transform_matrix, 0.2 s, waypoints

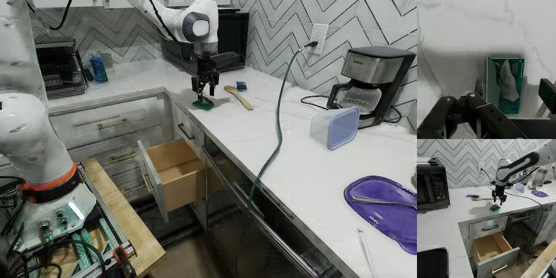R 593 23 53, -1 1 -100, -100 -9 1, 68. Camera 37 -609 404, 55 62 -56, 74 -67 -1
matrix: 0.088 -0.996 -0.009 0.593 -0.996 -0.088 0.009 0.023 -0.009 0.008 -1.000 0.053; gripper: 0.068

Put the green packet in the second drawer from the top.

matrix: 0.089 -0.996 -0.011 0.593 -0.996 -0.089 0.003 0.024 -0.004 0.011 -1.000 0.054
